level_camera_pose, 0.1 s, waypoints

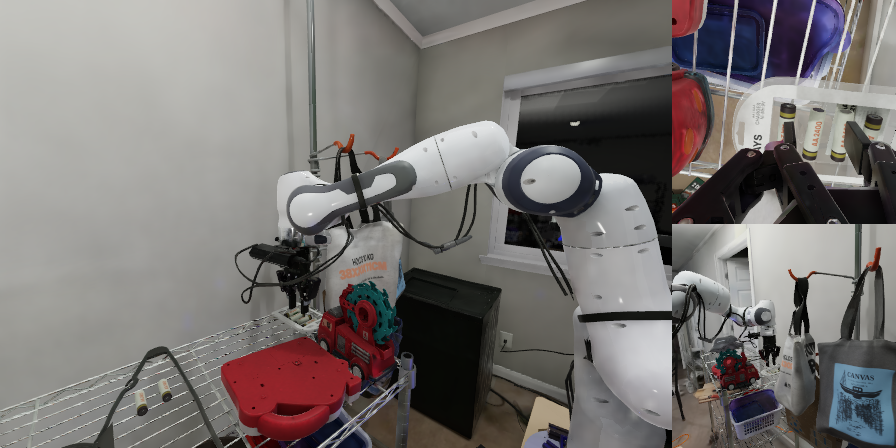R -98 333 660, 1 100 -1, -80 1 61, 40. Camera 385, 0 17 99, 100 0 0
R476583415501600499420501561040

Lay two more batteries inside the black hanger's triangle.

R479586416500600500425500566040
